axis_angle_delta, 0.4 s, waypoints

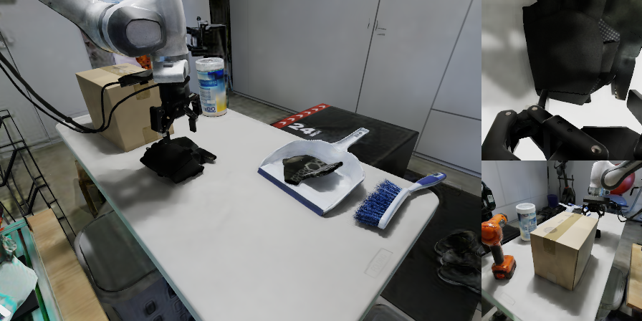R 477 -10 103, -3 0 -100, 99 16 -2, 88. Camera 165 -593 434, 57 62 -54, 73 -69 -3

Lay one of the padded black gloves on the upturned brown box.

position: -2.3 1.9 -0.2; rotation: -0.19 -0.72 0.67 1.6
